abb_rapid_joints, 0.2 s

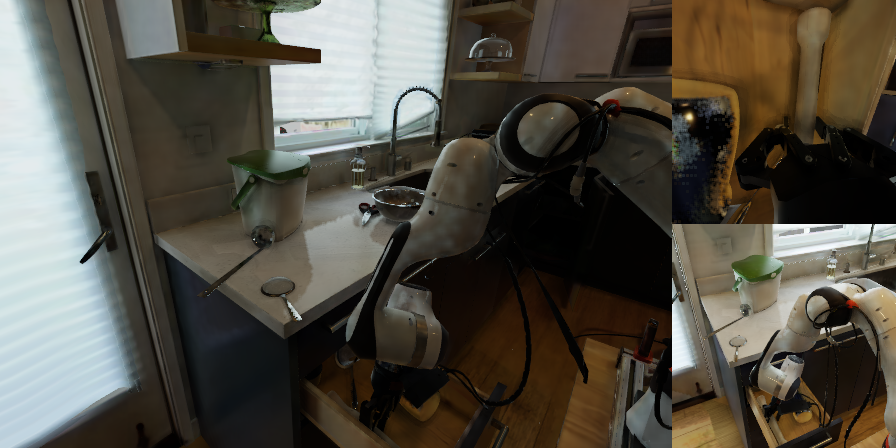R joints 8 51 18 -122 67 177 -49, 447 214 -284, 0 31 -95, 1 95 31, 47. Camera 167 664 419, 62 -69 -37, -74 -67 1
MoveAbsJ [7.5,51.3,18.0,-121.8,66.9,176.8,-48.6], vmax, fine, tool0;
g_MoveTo 46.5;

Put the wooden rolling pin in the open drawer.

MoveAbsJ [7.6,50.8,18.0,-122.6,66.8,177.0,-48.4], vmax, fine, tool0;
g_MoveTo 46.0;
